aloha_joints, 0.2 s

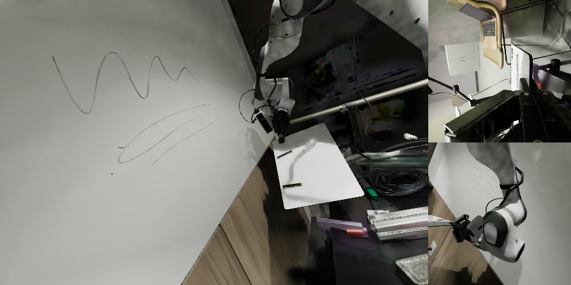R joints -14 27 -25 -115 50 79 116, 440 -92 216, -5 92 -40, -1 -40 -92, 4. Camera 225 594 462, 60 -78 -18, -76 -49 -43
[-0.251, 0.470, -0.432, -2.003, 0.880, 1.382, 2.022, 0.04]

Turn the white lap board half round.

[-0.351, 0.673, -0.384, -1.928, 0.952, 1.289, 1.899, 0.01]
